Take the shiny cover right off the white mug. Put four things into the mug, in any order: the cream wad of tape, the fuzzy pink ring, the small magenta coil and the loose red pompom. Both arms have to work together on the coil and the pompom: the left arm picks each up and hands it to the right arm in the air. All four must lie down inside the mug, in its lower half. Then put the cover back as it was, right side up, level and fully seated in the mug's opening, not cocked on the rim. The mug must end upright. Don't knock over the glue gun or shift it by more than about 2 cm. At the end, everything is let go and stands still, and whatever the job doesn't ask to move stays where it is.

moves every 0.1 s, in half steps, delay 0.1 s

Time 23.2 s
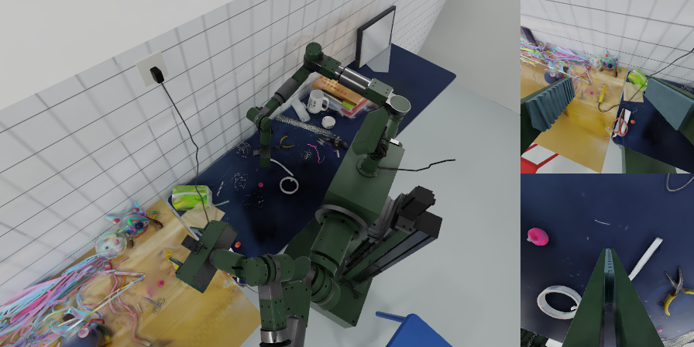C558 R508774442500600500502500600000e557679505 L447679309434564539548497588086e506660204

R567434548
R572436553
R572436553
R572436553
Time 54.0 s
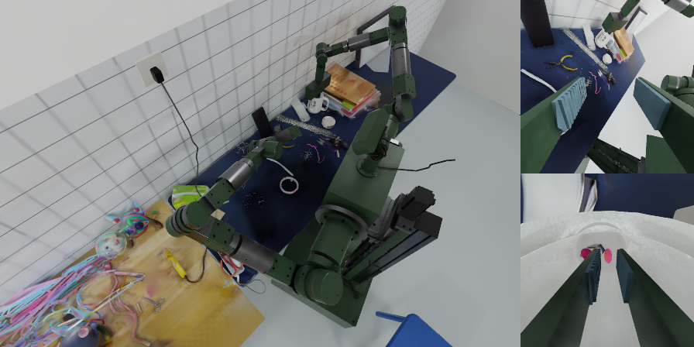C558 R580776543508599507572490568018e648663536 L534714432552556565575434497058e460646315

R499482498498500501500
R496462498496500505500
R492438495495500508500
R494420494494500509500
R490420492492500510509
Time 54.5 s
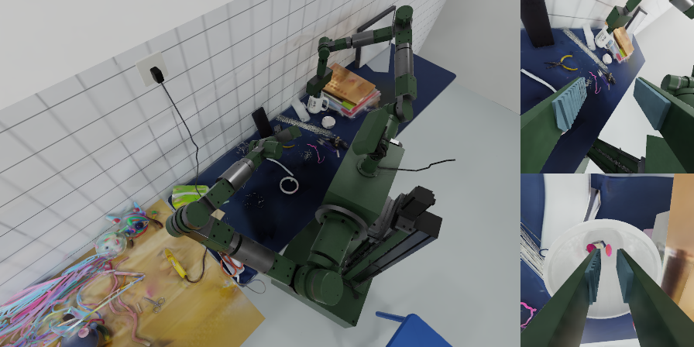C558 R579764542504600504572495569018e653662534 L534714432552556565575434497058e460646315

R488428491494502509509
R485454490
R485476490
R491490494
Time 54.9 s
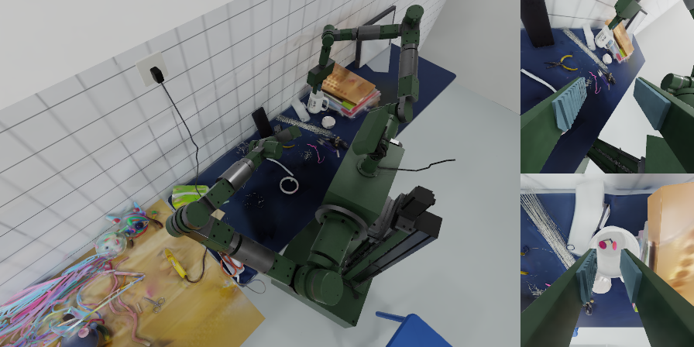C558 R576754540500600501573500568027e657661533 L534714432552556565575434497058e460646315

R496496498
hold
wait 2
L506494491498498501500
L513486483496494500500
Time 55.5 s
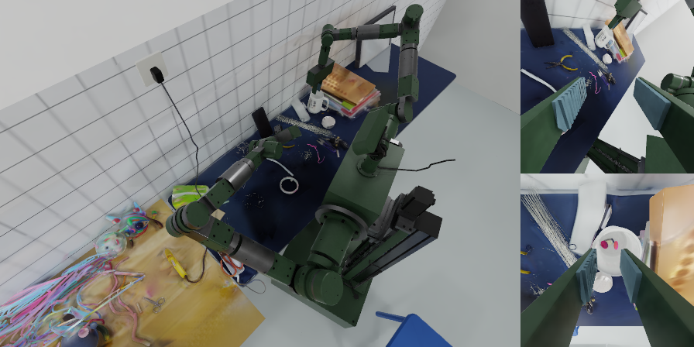C558 R576753540500600501573500568027e656660532 L534715431551557564575434499058e462644314

L514482480496492500500
L512482481496492500500
L508490490e509486492
L503496498e496504498
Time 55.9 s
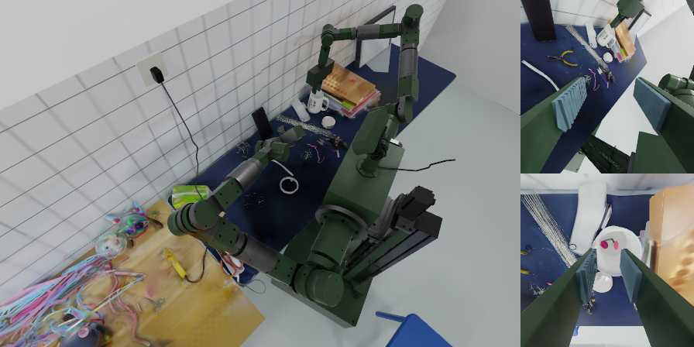C558 R576753540500600501573500568027e656660532 L537711428548559565575434505058e466638312

hold
hold
L495512496496498498500e498502501
L483544487485490498500e505496504
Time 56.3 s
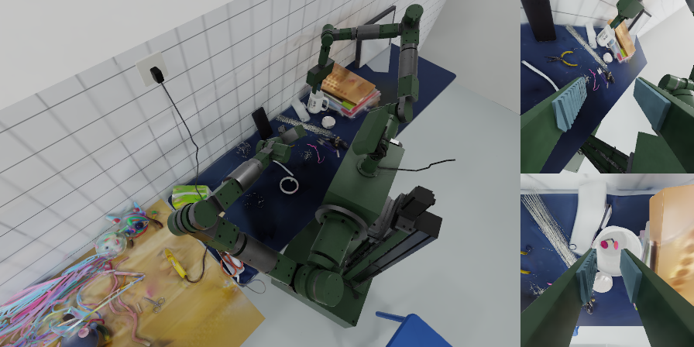C558 R576753540500600501573500568027e656660532 L536712428548559565575434505058e466637312

L465586472471480494500e516486511
L446620453459470494500e525480515
L426640432449458493500e533474520
L409650408442448493500e540472523
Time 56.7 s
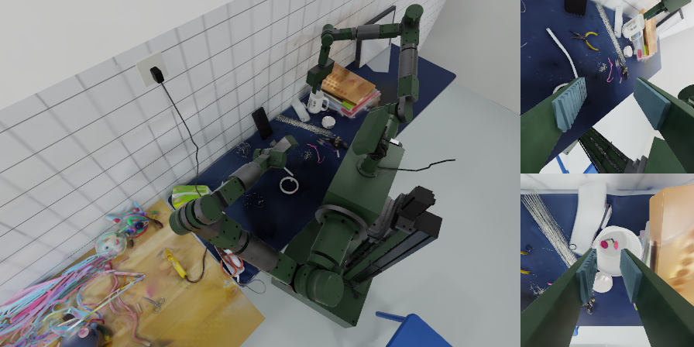C558 R576753540500600501573500568027e656660532 L525735418538575555566437541058e471634315

L395648384438438493500e542470524
L387634363440430497500e545470524
L384612346443422499500e548470522
L387590337449420501500e548472522
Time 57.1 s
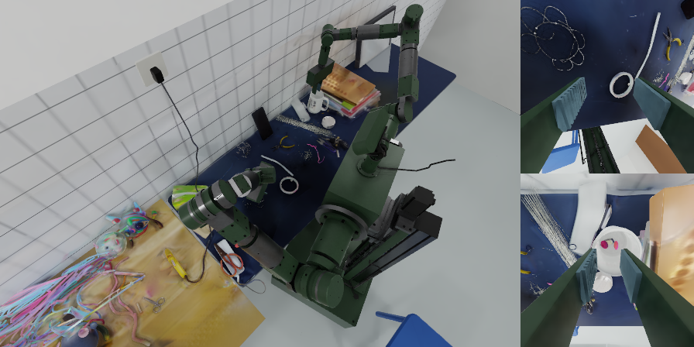C558 R576753540500600501573500568027e656660532 L501764389518593531527465590058e479628320

L398564335454420502500e546476521
L414542342459422506500e541480517
L431524359467428508500e537482515
L449512381476442507500e531486512
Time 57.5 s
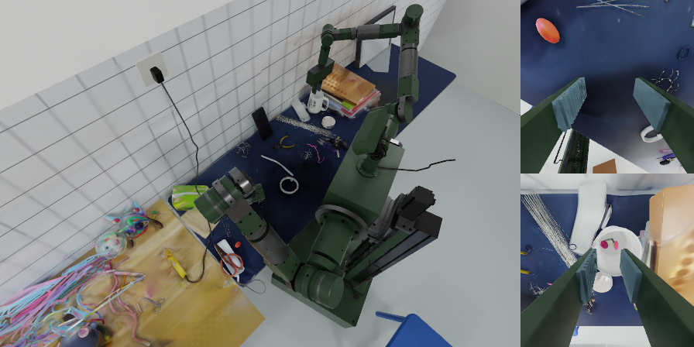C558 R576753540500600501573500568027e656660532 L483775356504600507472494596058e488624324

L466504413483456506500e522490510
L481500449490474503500e513494506
L494498483497492502500e505498501
hold
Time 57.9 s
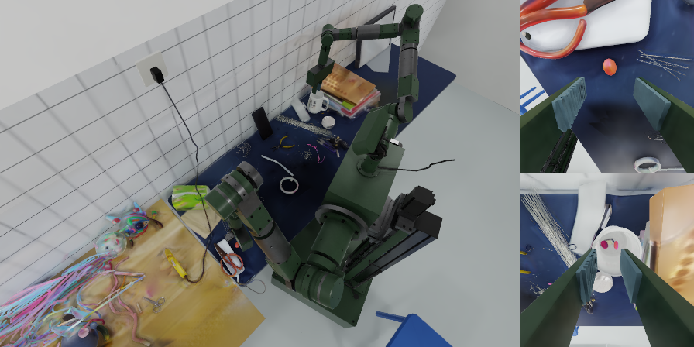C558 R576753540500600501573500568027e656660532 L478775344500600500451501587058e491622325

hold
hold
hold
L497504499500498500480
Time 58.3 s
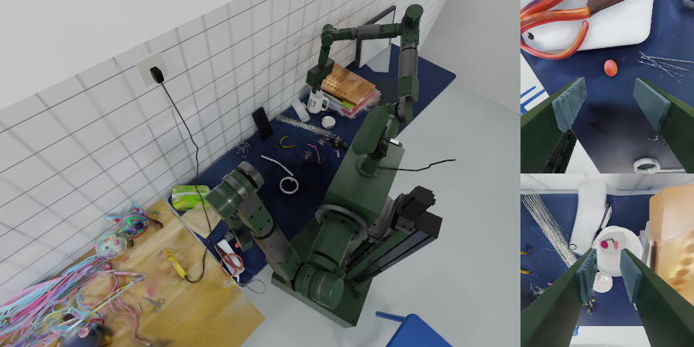C558 R576753540500600501573500568027e656660532 L478775344500600499451501587058e491622325

L497506499500496500480
L498506501500494500492
L497506502500494500500e482506490
L497504499e478504483
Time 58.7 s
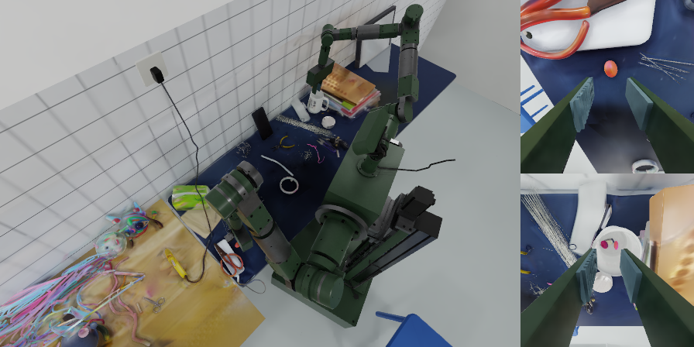C558 R576753540500600501573500568027e656660532 L477776344500600499447500585038e491623325

L498504501500500500500
L498504501500496500500
L498506501
L498506501500496500500
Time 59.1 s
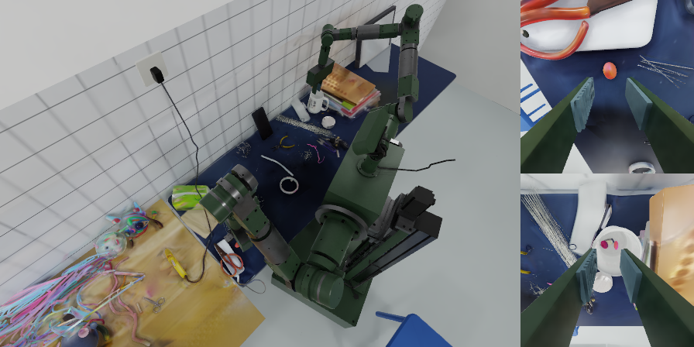C558 R576753540500600501573500568027e656660532 L477777344500600500447500585038e488624324

L498506501e486506497
L497506499e486506492
L498506501500500500500
L500506500
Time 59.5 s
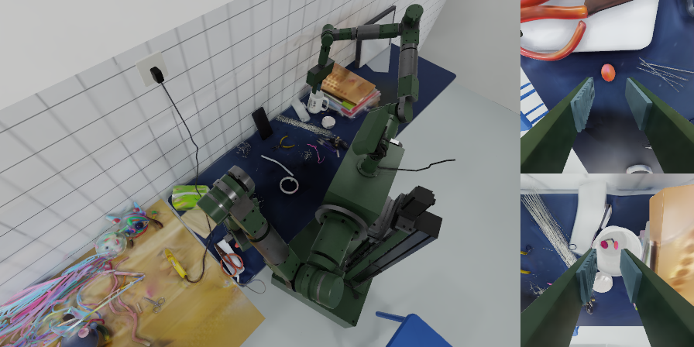C558 R576753540500600501573500568027e656660532 L476778344500600500445500584038e487625325

L500506500
L500506500
L500506500499498498500
L500506500
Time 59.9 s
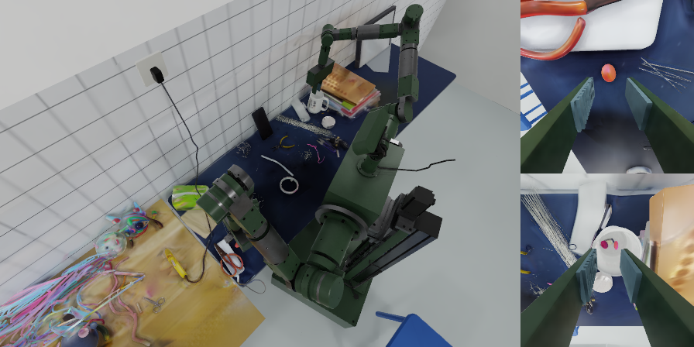C558 R576753540500600501573500568027e656660532 L477779344500600499445501583038e486626326

L500506500
L500506500
L500506500
L502506499
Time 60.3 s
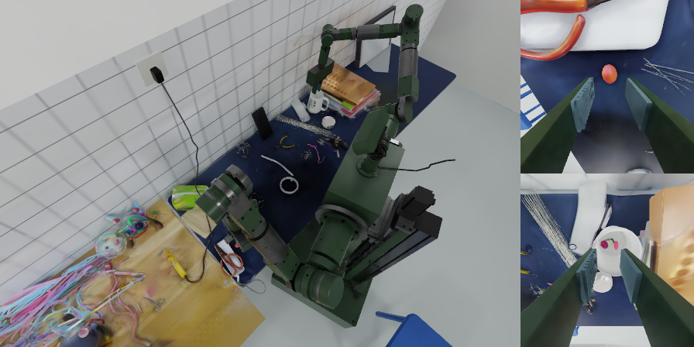C558 R576753540500600501573500568027e656660532 L477780344501600499444501583038e485627327

L501508502
L500506500
L500504500
L500506500
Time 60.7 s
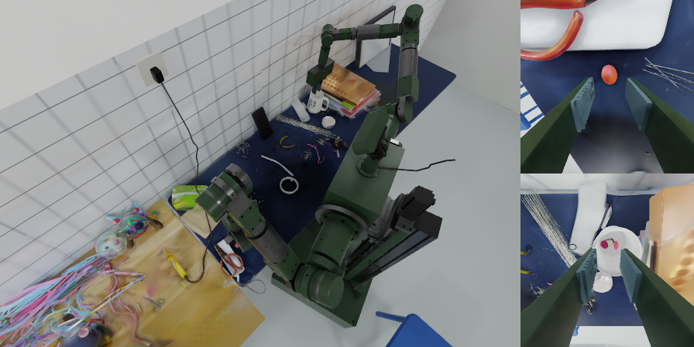C558 R576753540500600501573500568027e656660532 L477781344501600499444501583038e485628328

L500508500
L500506500
L500506500
L500506500
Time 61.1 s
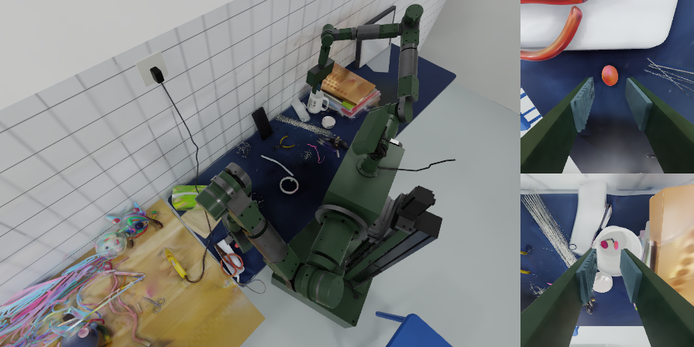C558 R576753540500600501573500568027e656660532 L477783344501600499444501583038e485628329

L500506500
L500506500
L502506499
L501506502
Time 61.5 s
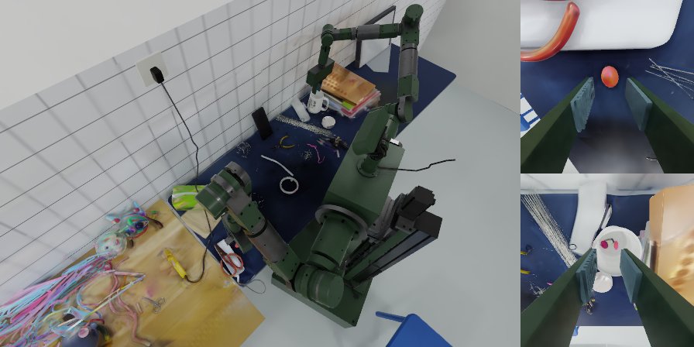C558 R576753540500600501573500568027e656660532 L477784344501600499444501583038e484629330

L501508502
L500506500
L500504500
L500506500
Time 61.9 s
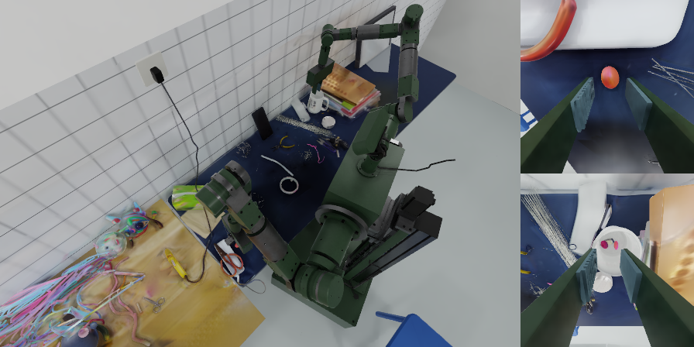C558 R576753540500600501573500568027e656660532 L477785344501600499444501583038e484630332

L500508500
L500506500
L500506500
L500504500
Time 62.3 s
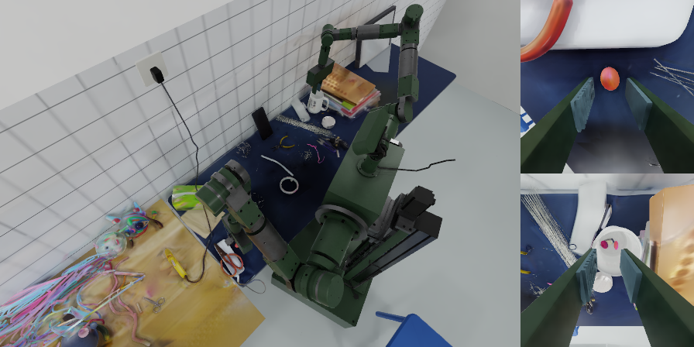C558 R576753540500600501573500568027e656660532 L477786344501600499444501583038e484631333

L500504500
L500506500
L500506500
L502504499
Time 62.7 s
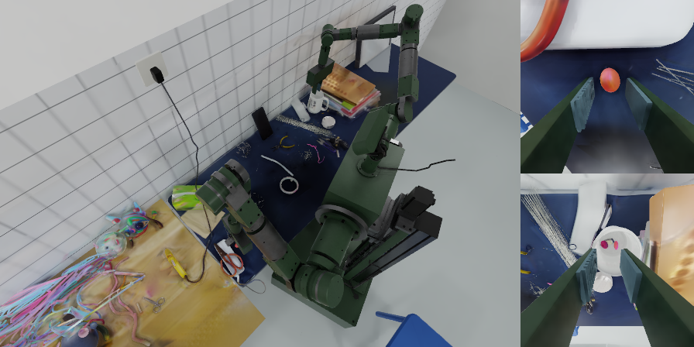C558 R576753540500600501573500568027e656660532 L477787344501600499444501583038e483632334

L500504500
hold
hold
hold
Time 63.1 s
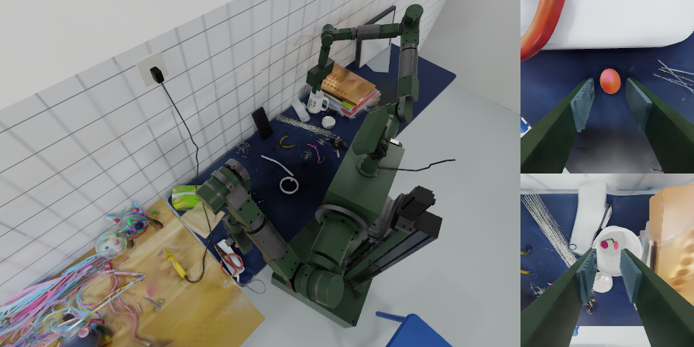C558 R576753540500600501573500568027e656660532 L477788344501600499444501583038e483633335

hold
L501500502500500500462
L501500502500500500462
L500500500500500500478
L500500500501500502486
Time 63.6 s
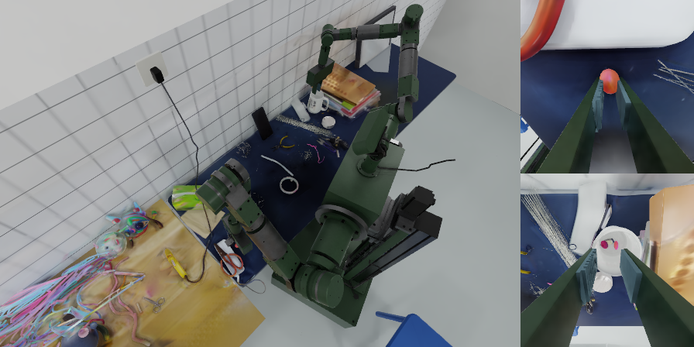C558 R576753540500600501573500568027e656660532 L477788344501600499444501583015e483633335

L500500500500500500486
L500500500500500500486
L500478500
L500456500
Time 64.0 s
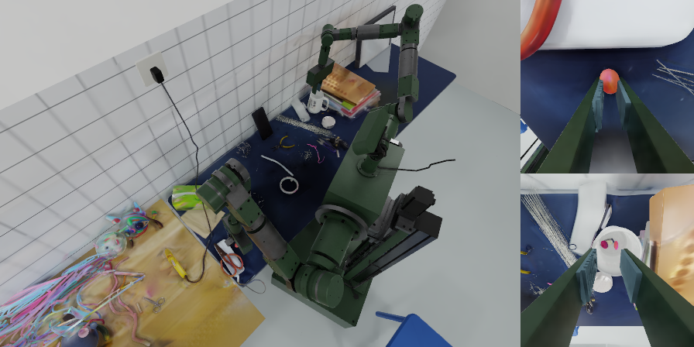C558 R576753540500600501573500568027e656660532 L477787344500600499444501583015e484630331

L500430504
L500412507503502501490
L501414525508512502490
L503424540514520503490
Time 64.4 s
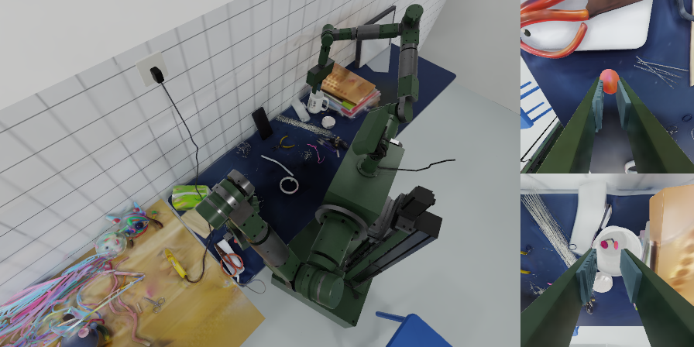C558 R576753540500600501573500568027e656660532 L477771346500600501448499585015e487622318

L502446534512516504490
L501466521507508503490
L501484509
L500496504
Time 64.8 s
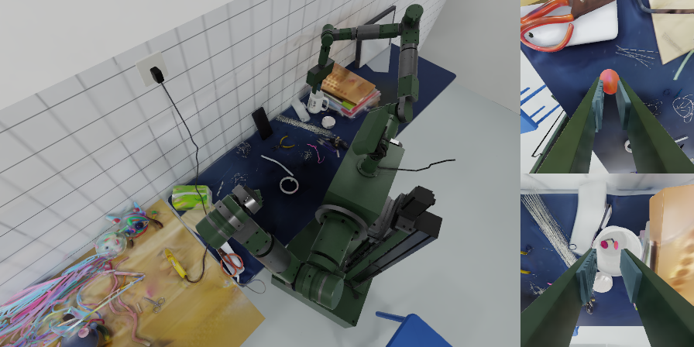C558 R576753540500600501573500568027e656660532 L477763351499600507455493589015e490617308

hold
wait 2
L503502505502506499490e495502499
L510508517501518497490e483512506
L523518538501532497490e468522517
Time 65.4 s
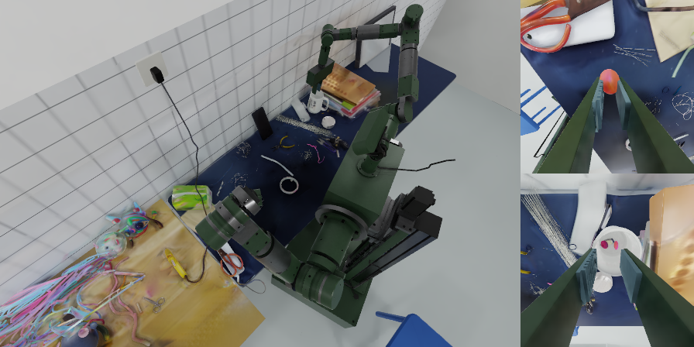C558 R576753540500600501573500568027e656660532 L478763353500600507460493591015e488619309

L535526558503548493490e454536528
L552530574506562491490e442548532
L567532588510570489490e434562538
L584532601514580489490e427578542
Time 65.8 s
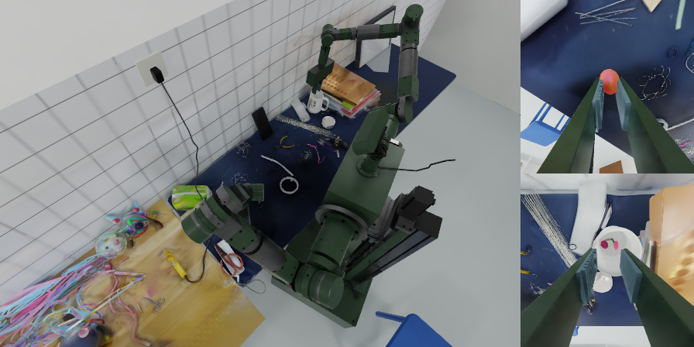C558 R576753540500600501573500568027e656660532 L488769369509599511503489599015e477629314

L598524611521584488490e424592544
L611512618528584485490e423604542
L618498622535582484490e425616538
L619480624542578484490e430626535
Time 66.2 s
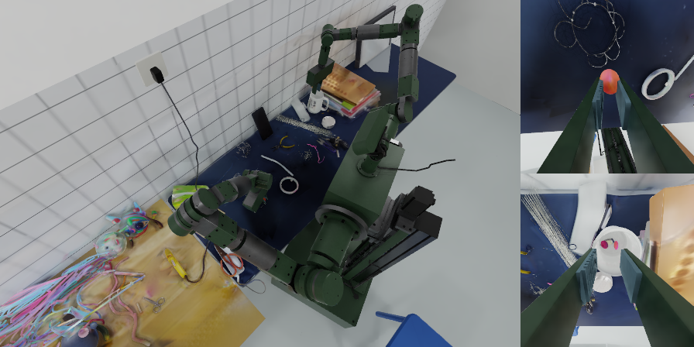C558 R576753540500600501573500568027e656660532 L511770394528594520559467574015e462649322

L614460623549570484490e439634530
L601442617552560485490e446638523
L581430610554550486490e456640517
L555424602556540487490e467640511
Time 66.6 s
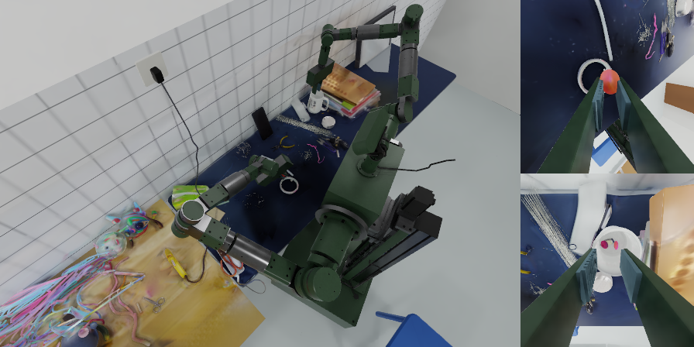C558 R576753540500600501573500568027e656660532 L531758419549579536578441522015e451676327

L530422592553530491490e477636505
L506426580547522493490e487626501
L489436567543514493490e495612499
L477448554536508494490e499598494
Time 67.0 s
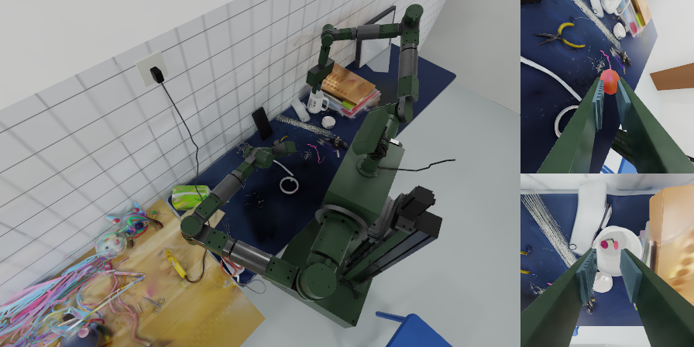C558 R576753540500600501573500568027e656660532 L534742437561560552576437484015e447701328

L471462541527504495490e503578493
L475474529519500496490e504558495
L486486515511500498490e503534498
L494496506e502512499
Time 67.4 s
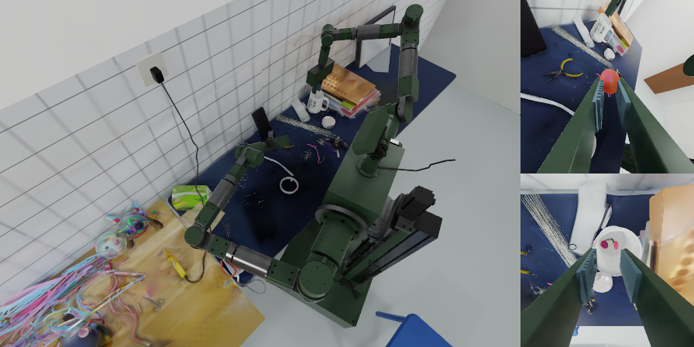C558 R576753540500600501573500568027e656660532 L529736444563550560574439473015e447714327

hold
hold
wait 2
R477492486499498505500e488494500
R414472440499498517500e460474496
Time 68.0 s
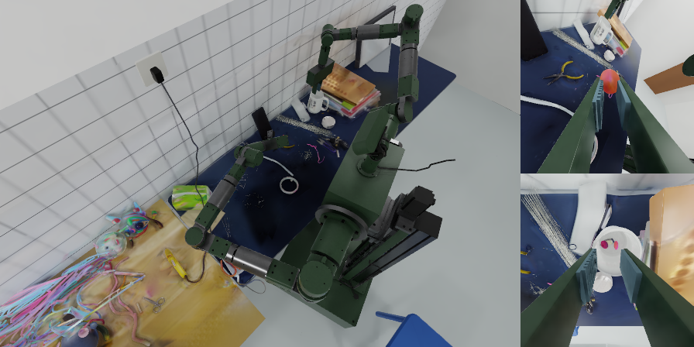C558 R574753539498600500573501569027e653658532 L528736444563550560574439473015e447715327

R345448374493498530500e422454491
R309430304483496538500e392440484
R315426247474494539500e376436472
R352432216468492531500e371442464
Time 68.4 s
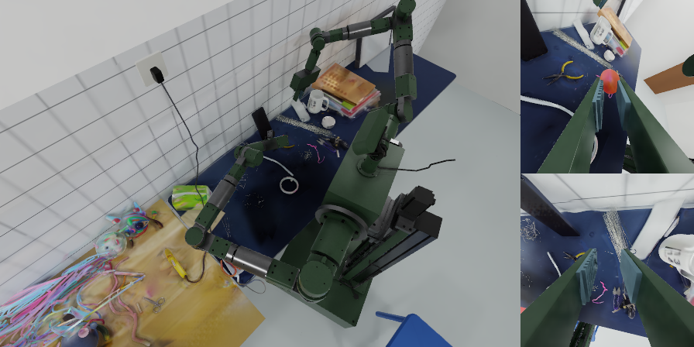C558 R538739501472595489569528567027e636649529 L528736444563550560574439473015e447715327

R400444219463494520500e379452459
R448460267466494509500e402466461
R480478355479496504500e440480473
R495492445491498501500e477492488
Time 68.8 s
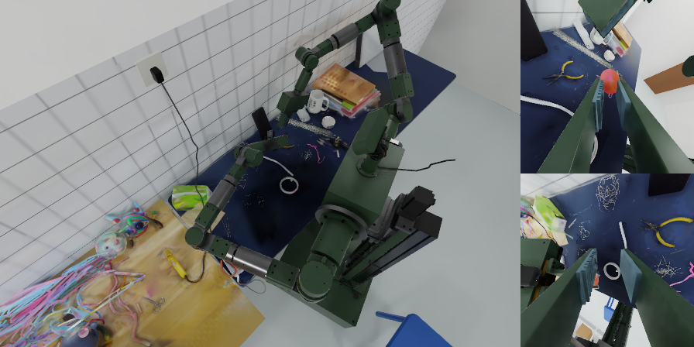C558 R524730453464587466563549560027e617641522 L528736444563550560574439473015e447715327

R500500488
R500500500
hold
hold
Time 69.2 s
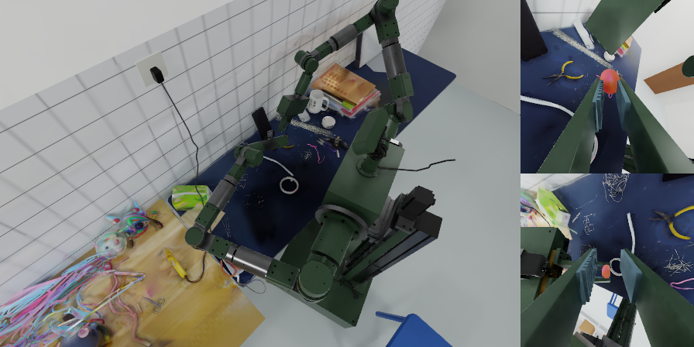C558 R524730452464587466562550560027e615640521 L528736444563550560574439473015e447715327

R500504493
R501508486
R503512482
R505512481
R504512484
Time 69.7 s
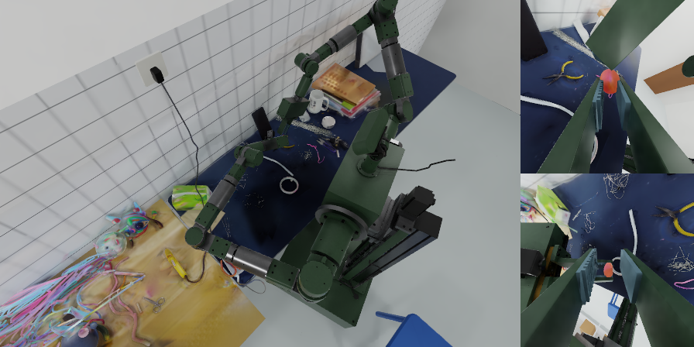C558 R524732449464587465563550560027e613639520 L528736444563550560574439473015e447715327

R504512484
R502506492500500500472
R501502497500500500472
R500500500500500500488
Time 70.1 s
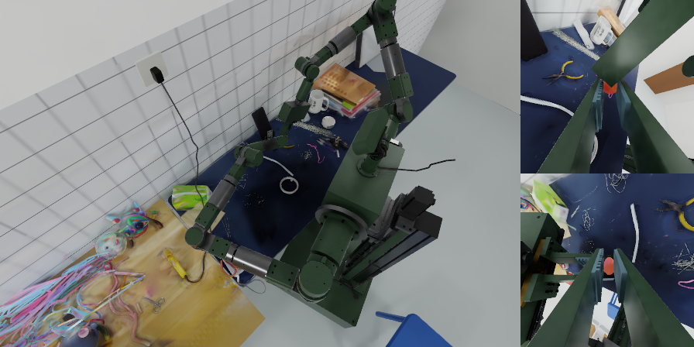C558 R525734447464587465563550560005e612638519 L528736444563550560574439473015e447715327

R500500500501500502495
R500500500501500502495
R500500500500500500495
L500500500500500500522
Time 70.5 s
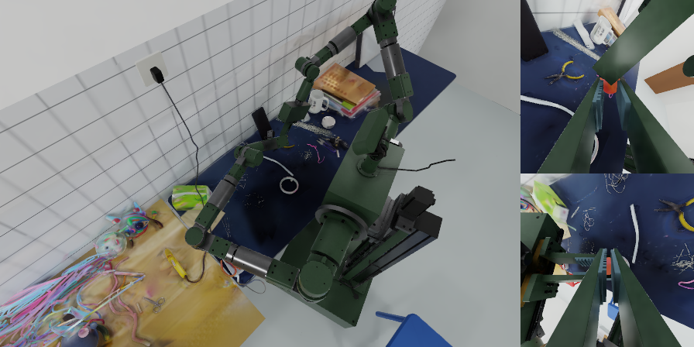C558 R525734447464587465563550560005e612638519 L528736444563550560575439473015e447715327

L500500500500500500522
L500500500500500500513
hold
hold
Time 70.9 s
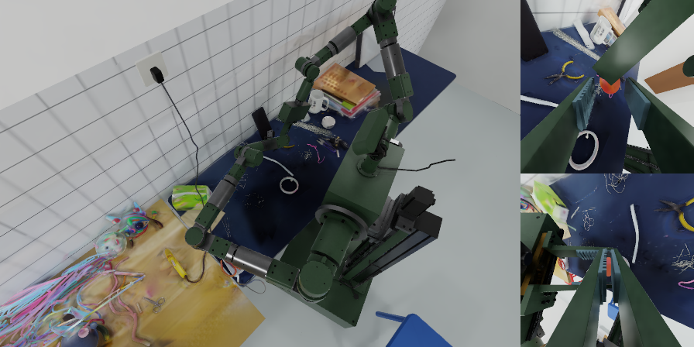C558 R525734447464587465563550560005e612639519 L528736444563550560575439473036e447715326

hold
R495488515 L493490488
R492478528 L484478474
R504466542506500494495 L474466462
R520458549510500489495 L469458453
R518464538509502492495 L474466462
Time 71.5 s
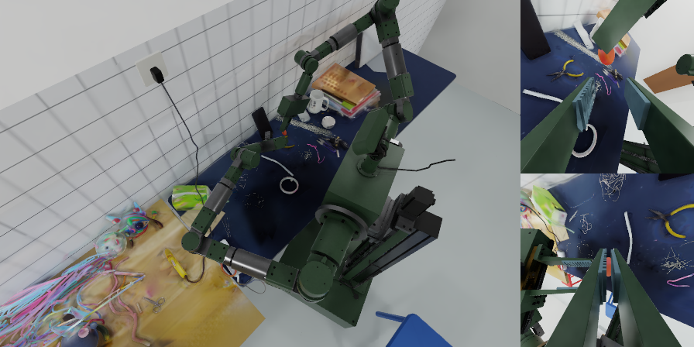C558 R526728455468590469564544562005e615639520 L524730437563550560574439473036e445714321

R513478525506502494495 L483478475
R506490510 L494490490
R501496502 L499496498
hold
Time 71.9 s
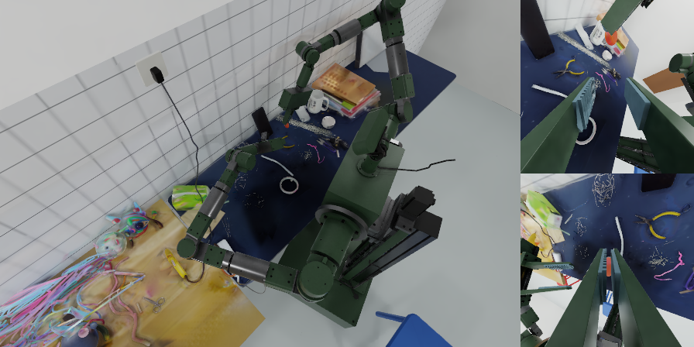C558 R527725458470591472566541563005e619638520 L522727434563550560574439473036e443712317

hold
R502504527503498501495e511508510
R515516598512498500495e541528529
R540536686523502495495e577552549
R578558749530504489495e606574560
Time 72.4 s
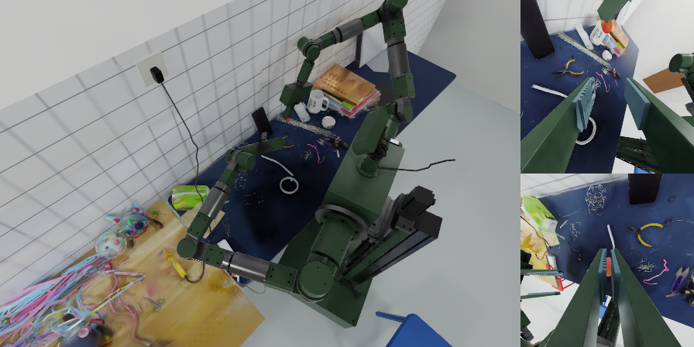C558 R530727472470593477565537566005e625641523 L522727434563550560574439473036e443712317

R626580774530504480495e623592557
R668596758524506469495e627598545
R688598711516508465495e617594527
R674584649509506469495e597578514
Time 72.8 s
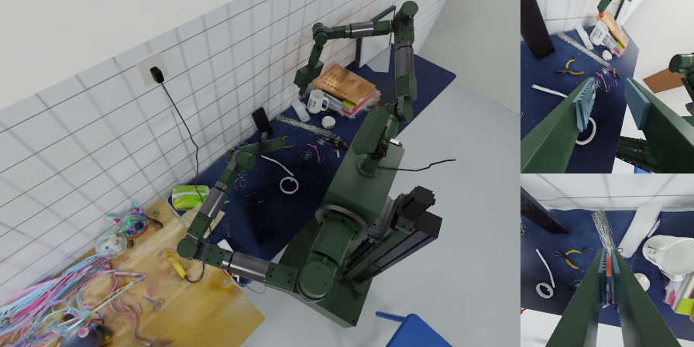C558 R564746532491600500571507570005e650660533 L522727434563550560574439473036e443712317

R615554582502504480495e561550505
R545522529499504491495e523520503
R508502505
hold
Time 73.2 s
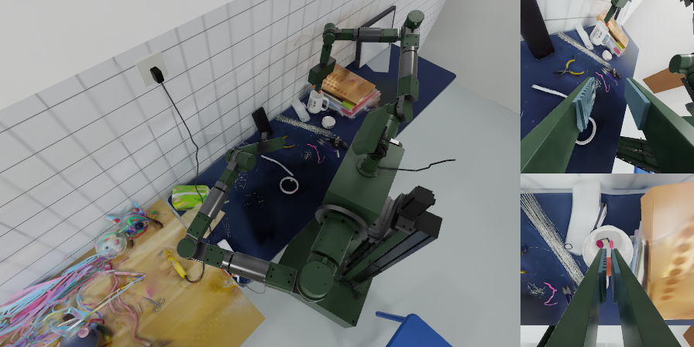C558 R578753542500600500573500568005e660668535 L522727434563550560574439473036e443712317

hold
hold
R500510500
R501520497
R500526496
